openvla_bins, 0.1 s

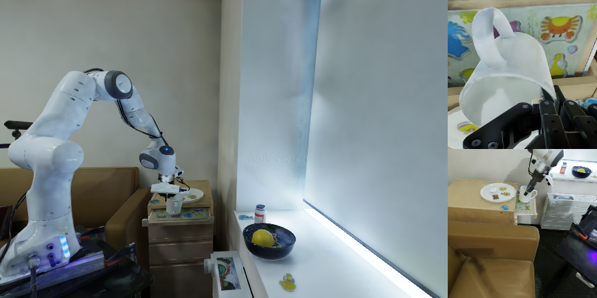R -320 284 1251, -14 82 56, -99 -11 -8, 8. Camera 506, 0 -99 -13

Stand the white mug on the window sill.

144 119 117 125 132 128 0
